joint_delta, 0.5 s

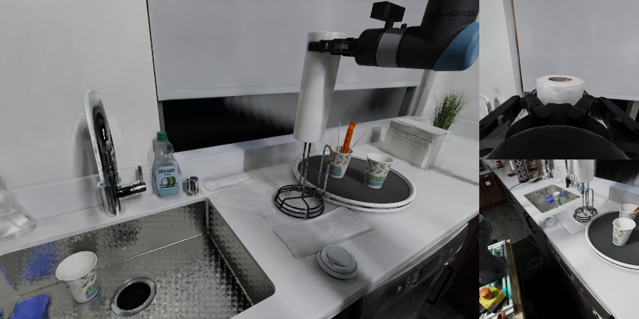R joints -190 -86 83 2 65 -180, 679 126 484, 97 26 1, 26 -97 0, 78. Camera 141 580 459, 84 -36 -41, -38 -92 4

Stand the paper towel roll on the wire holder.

R498499566439499500472
